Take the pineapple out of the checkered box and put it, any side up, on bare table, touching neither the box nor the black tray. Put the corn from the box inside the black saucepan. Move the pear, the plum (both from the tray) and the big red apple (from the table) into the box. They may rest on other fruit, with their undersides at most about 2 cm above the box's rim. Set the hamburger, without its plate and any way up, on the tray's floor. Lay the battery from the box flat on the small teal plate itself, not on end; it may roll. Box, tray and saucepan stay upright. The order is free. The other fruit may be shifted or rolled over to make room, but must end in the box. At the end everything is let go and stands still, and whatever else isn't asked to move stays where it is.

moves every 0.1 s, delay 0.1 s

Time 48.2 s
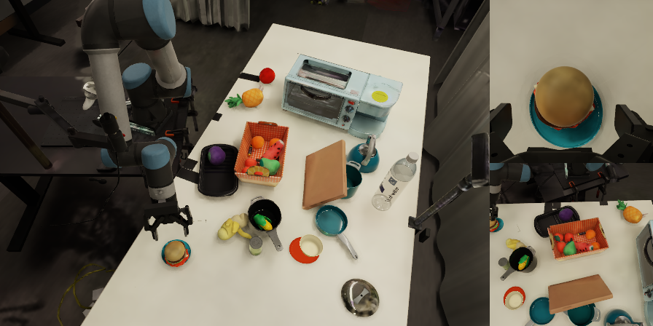C553 R443743351507587451401498483085

R503534482
R502518490
R502508494
R501503497
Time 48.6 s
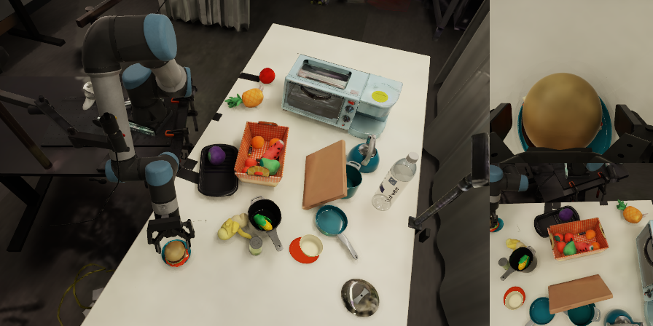C553 R444752347507587451401498483085

R501500498
R501498499
R500498500
R500498500
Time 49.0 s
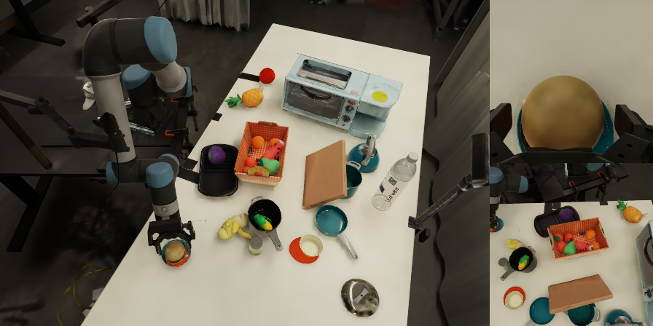C553 R444752347507587451401498483085

hold
hold
hold
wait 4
R500500501500500500460
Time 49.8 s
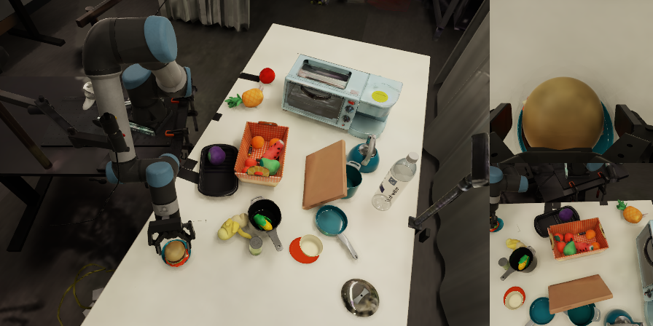C553 R444751346507587451401498483085

R500500501500500500460
R500500501500500500460
hold
R500500501500500500460
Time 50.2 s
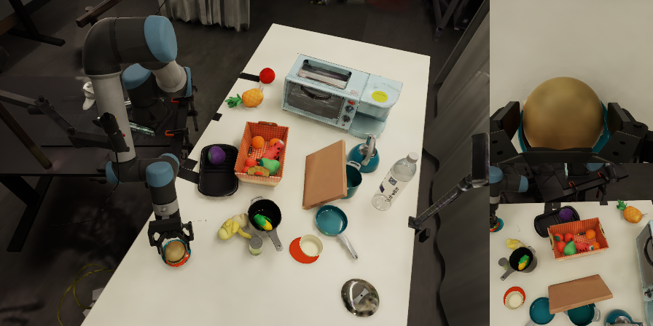C553 R444751346507587451401498483060

R500501501500500500460
R499488508500500500460
R498476515500500500460
R497463522
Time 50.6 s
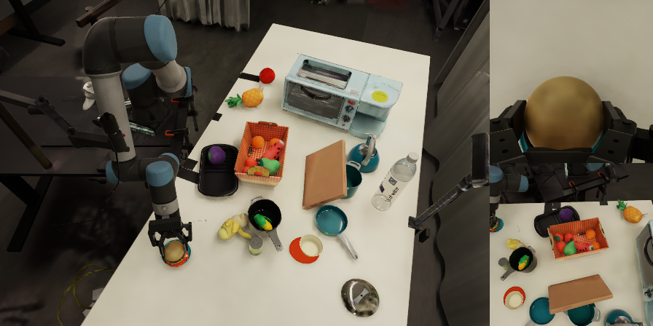C553 R444750347507587451401498483060

R497455526
R497463521
R497474515
R498485509
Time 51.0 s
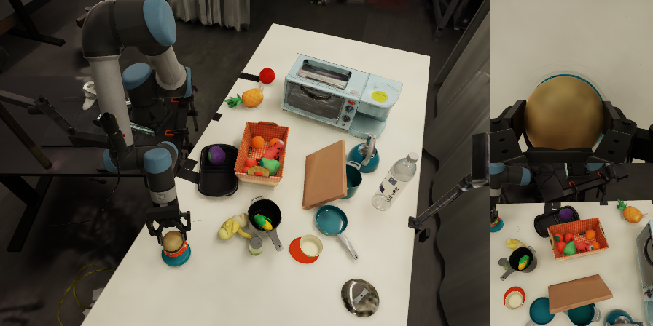C553 R443740353507587451401498483060

R498492504
R499496502
R499498500
hold
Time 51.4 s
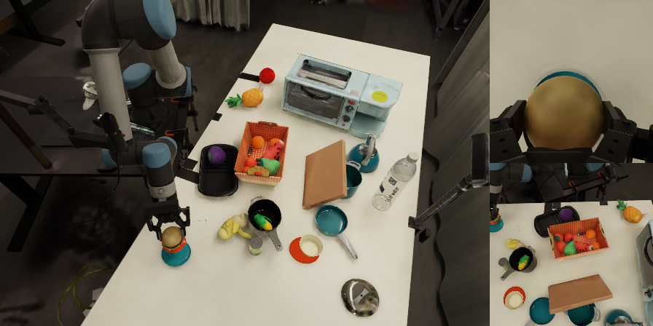C553 R443739354507587451401498483060

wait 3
R513501514
R543502553500496500490
R576503607500492500490
R570502601500493500490
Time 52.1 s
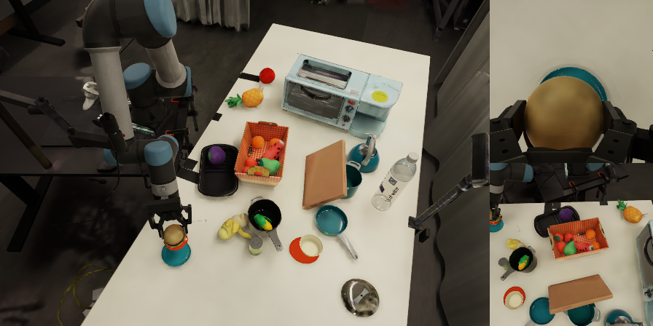C553 R448739361508587451402498482060

R581503644500490500490
R558502613500492500490
R556502643500490500490
R538502610500492500490
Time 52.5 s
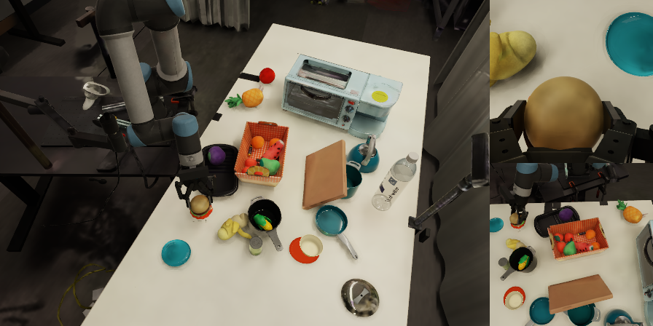C553 R466739391511587452403499474060

R531502623499492500490
R521501607499493500490
R513501581499495500490
R507500553499496500490
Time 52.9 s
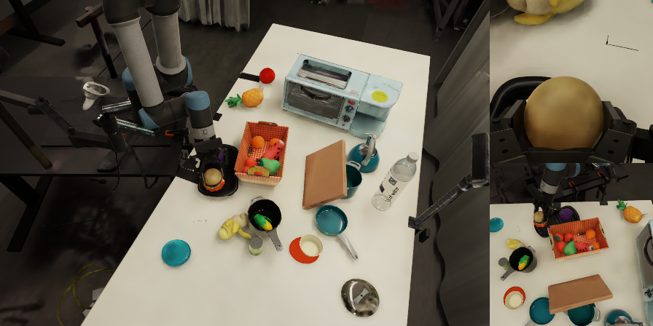C553 R473740419515587453405499468060

R503500529
R501500515
R501500507
R500500504
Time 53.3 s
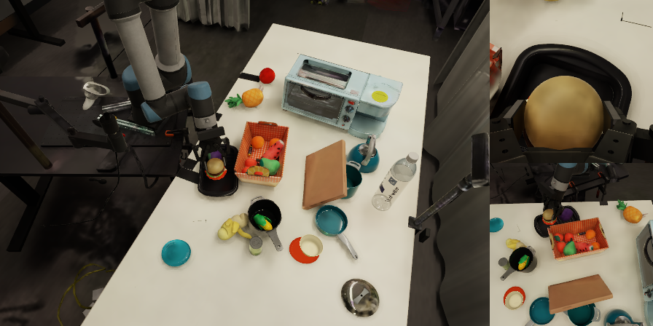C553 R474740426516587453406499466060

hold
hold
hold
hold
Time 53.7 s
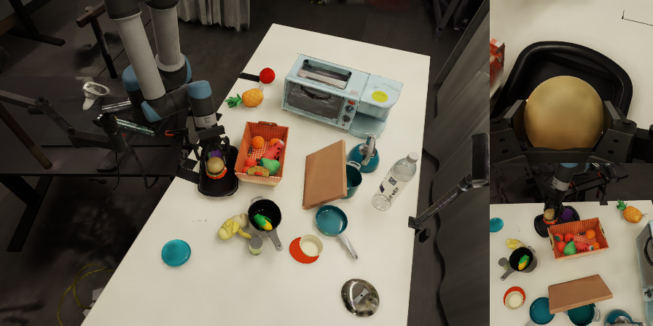C553 R474740427516586452406498466060

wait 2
R502509493
R506528482
R507538477
R506534479
R504525485
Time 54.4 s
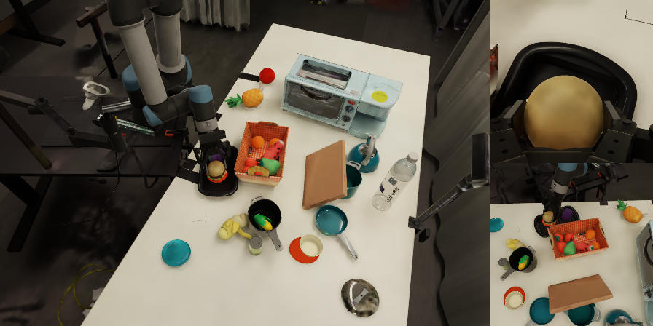C553 R475746423515586452406498466060

R503515491
R502508495
R501504497
R501502498
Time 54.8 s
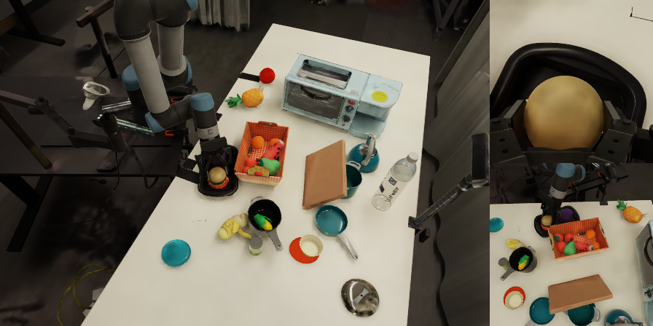C553 R475750421515586452406498466060

hold
hold
hold
hold
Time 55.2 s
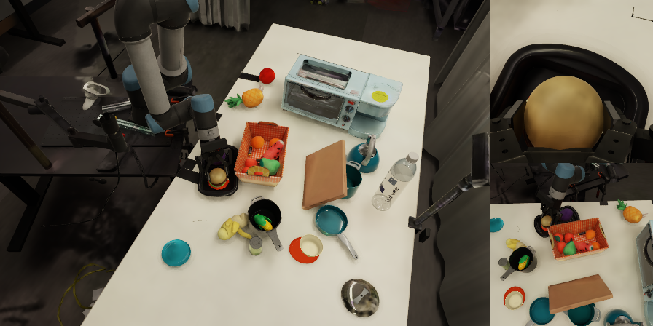C553 R475750421516586452406498466060

hold
R500499501500500500522
R500499501500500500522
R500499501500500500522
R500500501500500500522
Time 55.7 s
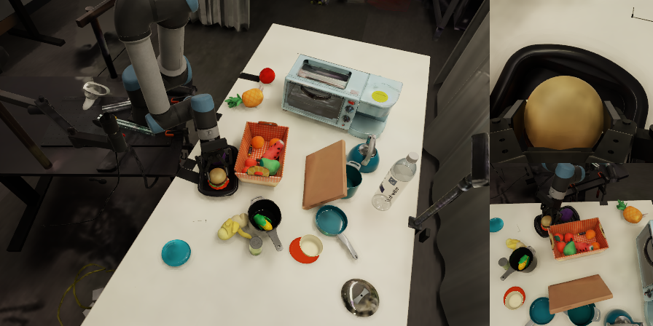C553 R476750421516586452406498466063

R499500501500500500519
hold
R496482511
R494464520
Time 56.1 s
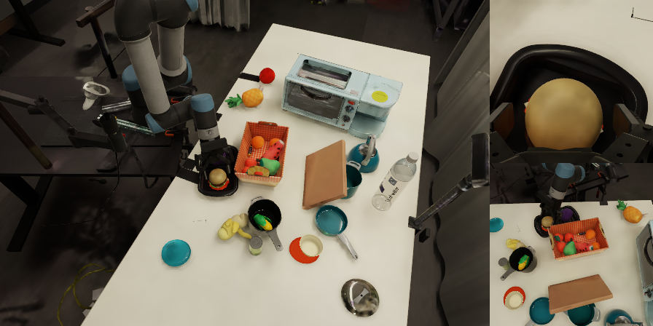C553 R475749421516586452406498466082

R494448530501500500500
R495437537502500501500
R504434541508500504478
R512433544514499507478
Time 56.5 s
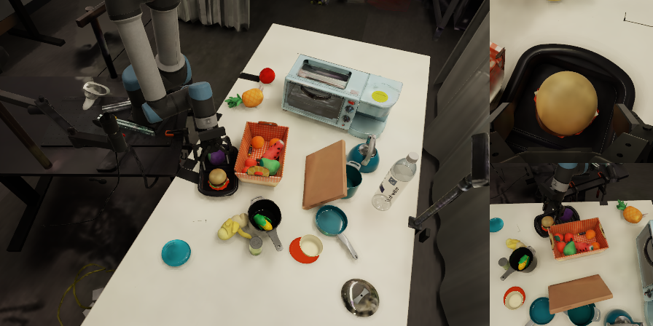C553 R474737428515587453406499466082

R513449535513499507478
R510464524510499505490
R506478514505500503490
R503488507
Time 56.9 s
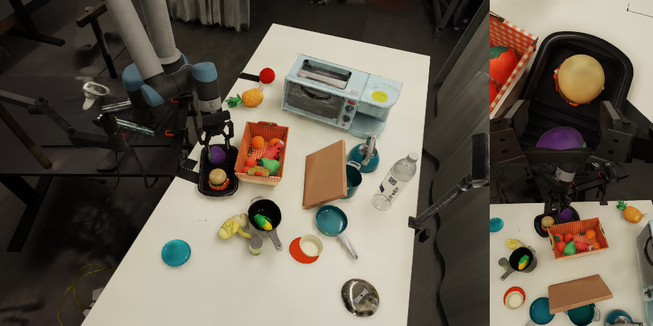C553 R477725436511592463406497465060

R502494502
R501496500
R501498499
hold
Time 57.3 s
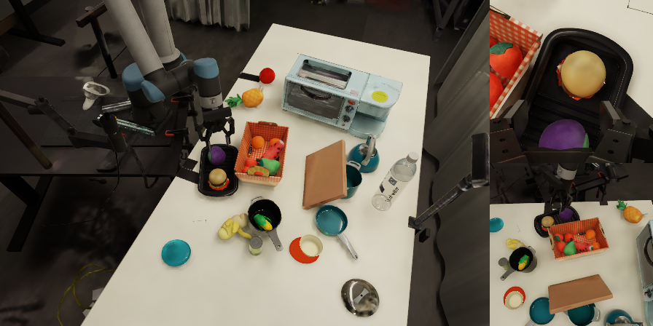C553 R477724437510592463406497466060

hold
hold
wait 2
R502502500502499500500
R509504502505499501500
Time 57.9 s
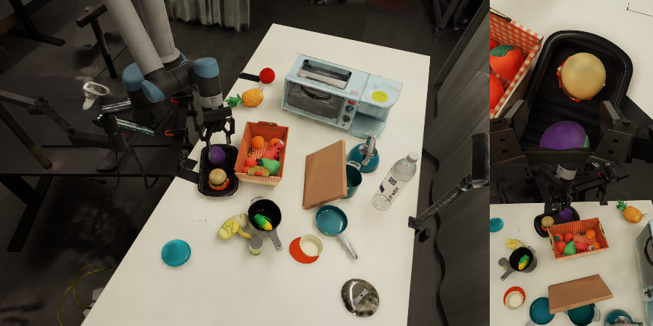C553 R478724436511592463406497466060

R520507504509498502500
R533511508514497504500
R546514513519496506500
R556517519524496508500
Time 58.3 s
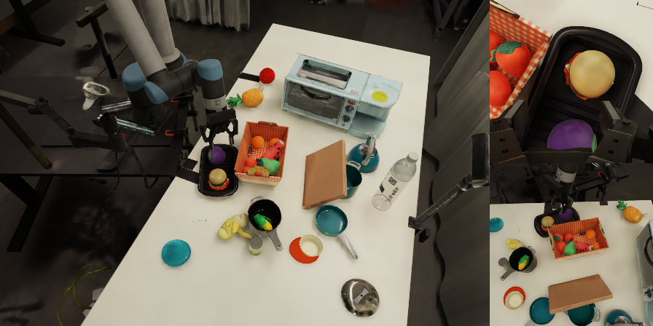C553 R483725437509595470407498464060

R563518526527496510500
R567519533530496512500
R568518540531497514500
R566517545530498515500
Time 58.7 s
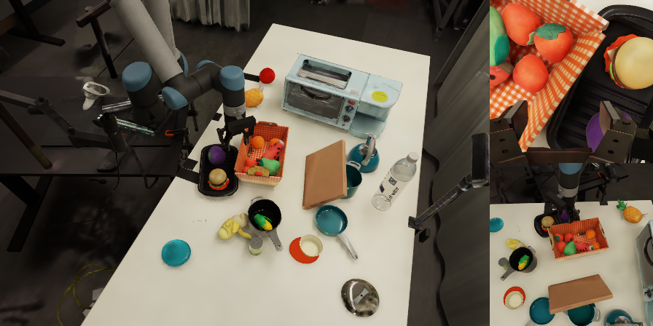C553 R498730443501600493408498460060

R561514548529498516500
R554512549526499516500
R546509546523499516500
R537506541519500514500
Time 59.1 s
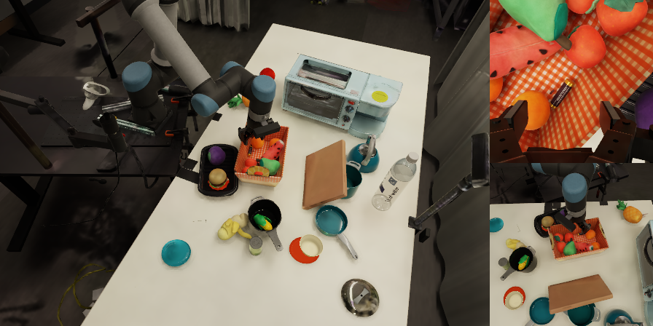C553 R512733454488598516409496458060

R526504532514500511500
R517502522509500507500
R509501513505500504500
R505501508503500502500
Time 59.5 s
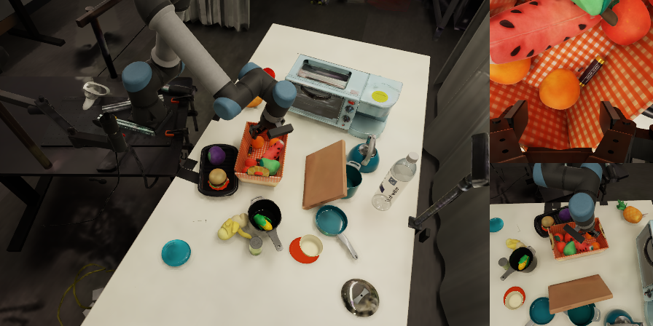C553 R518734461480595526410493457060

R502501504
R501500503
R500500502
hold
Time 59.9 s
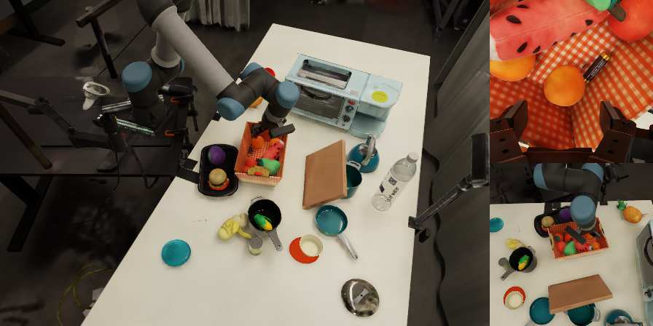C553 R519734462479594527410492457060

hold
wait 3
R498513503
R494541510
R487568518
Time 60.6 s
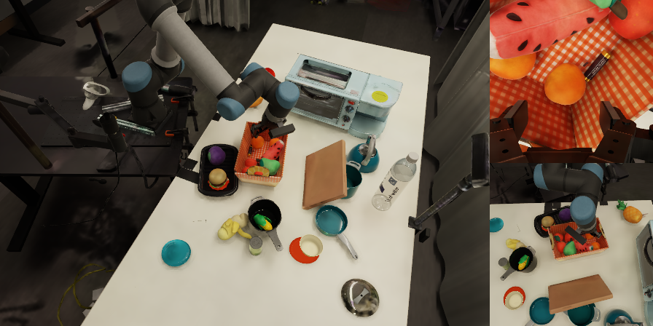C553 R519736462479594527410492457060

R484574521
R486560518
R489540513
R493522508
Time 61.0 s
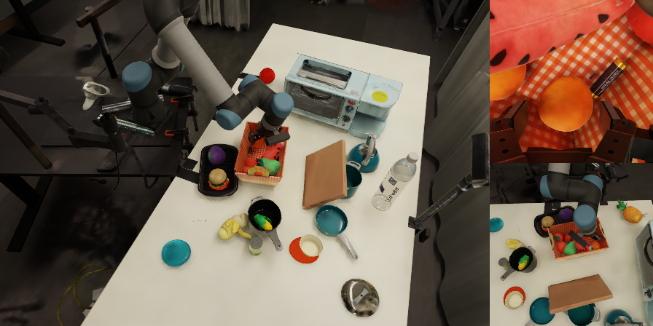C553 R516751466479594527410493457060

R496512505
R497505502
hold
R500498499
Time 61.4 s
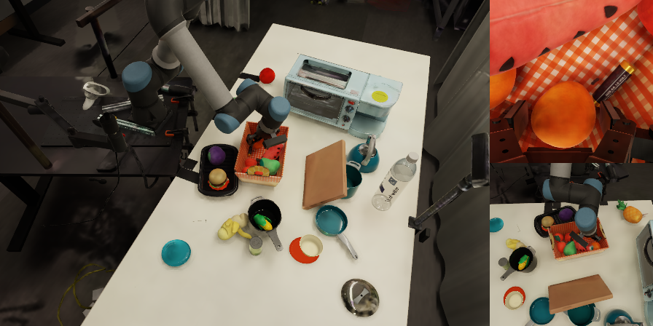C553 R515755468479594527410492457060

R501496499
R501496499
R501496499
R502496498
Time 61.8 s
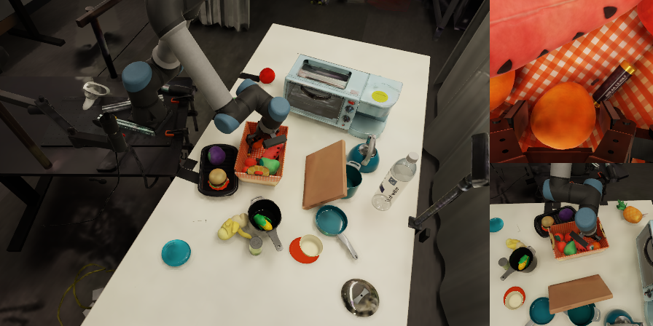C553 R514755468479594527410492457060

R502497498
R502498498
R501499498
R501499499
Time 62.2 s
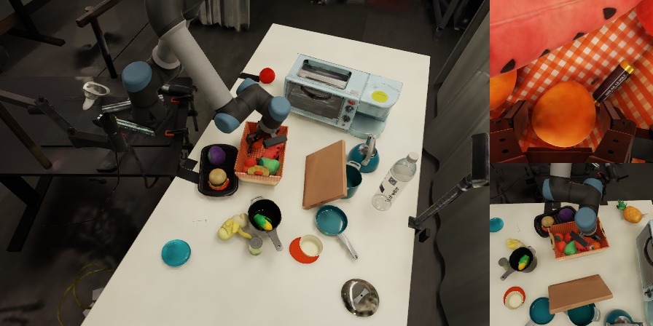C553 R515754468479594527410492457060

hold
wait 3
R500501500500500500460
R500501500500500500460
R500500500500500500460
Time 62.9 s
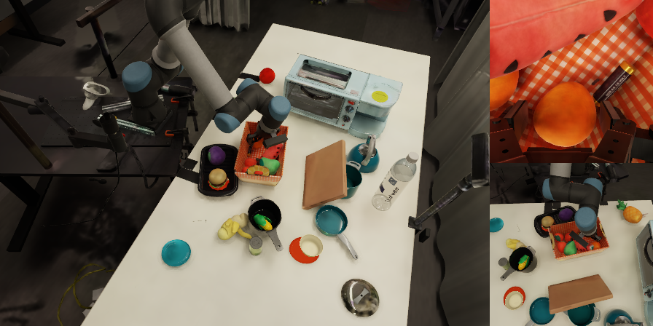C553 R515754468479594527410493457060

hold
R499500500500500500460
R499500500500500500460
R504479494500500500460
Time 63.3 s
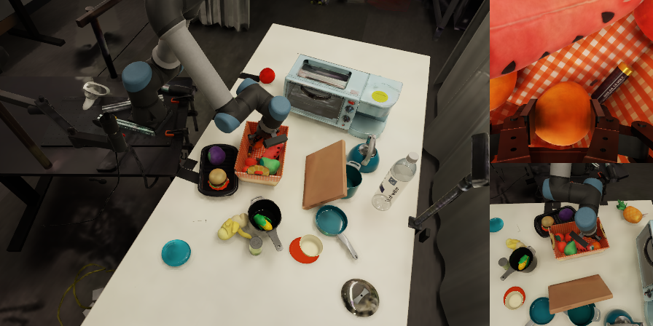C553 R515754468479594527410493457041

R508458488500500500460
R513438482
R516425478
R513438482
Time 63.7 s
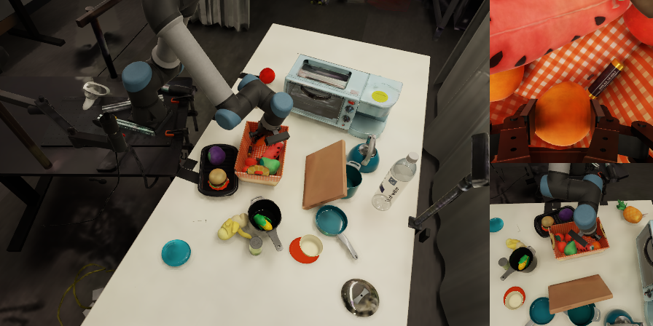C553 R517744465479594527410493457041

R509456487
R505474493
R503486496
R501493498
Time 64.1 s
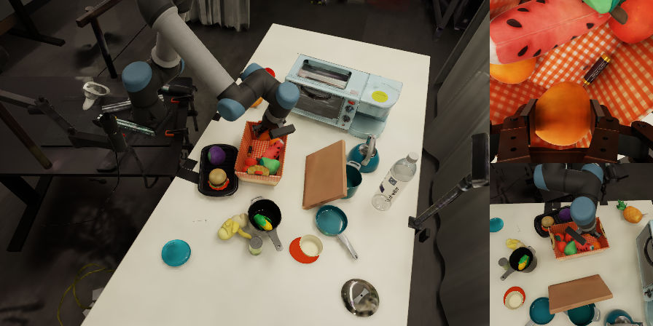C553 R519734462479594527410493457041

R501496499
R500498499
hold
hold
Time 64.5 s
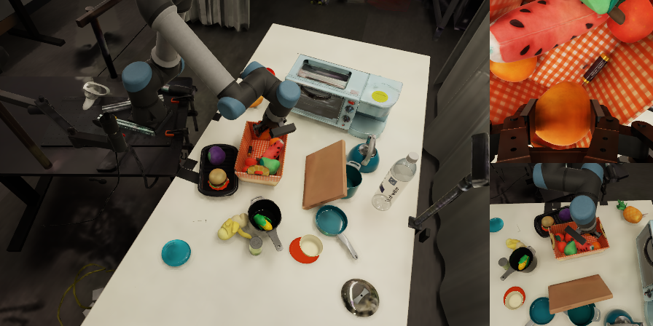C553 R520733461479594527410493457041

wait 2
R500501499500499500490
R501501496499495499490
R502502490498489498490
R504502483496482497490
R506502477495475496490
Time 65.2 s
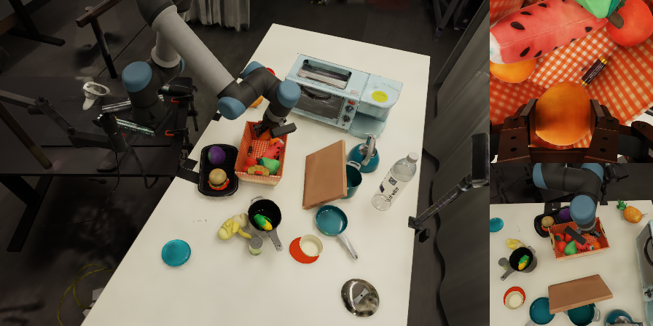C553 R520733460479595525412493452041

R508502471493468495490
R510502465492463495490
R511501461492458496490
R513499457491455497490
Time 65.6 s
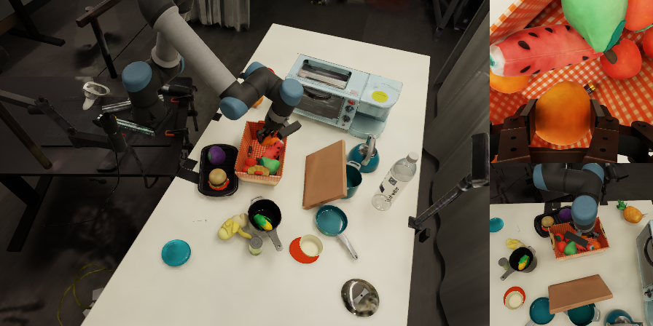C553 R522733452478597513428493431041

R513497455491453499490
R514495455490452500490
R514494455490452502490
R514492457491454504490
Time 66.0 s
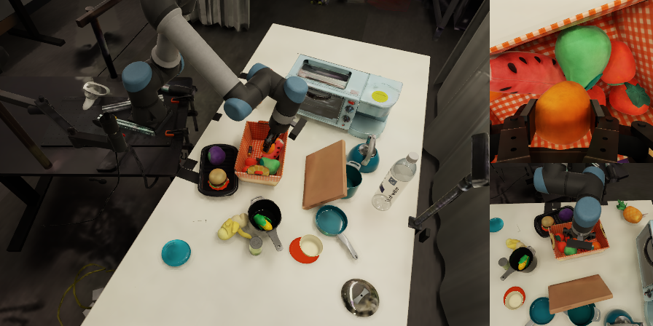C553 R525732441478597497460488409041

R514492460491457505490
R513491464492461506490
R511492470493467506490
R510493476494473506490
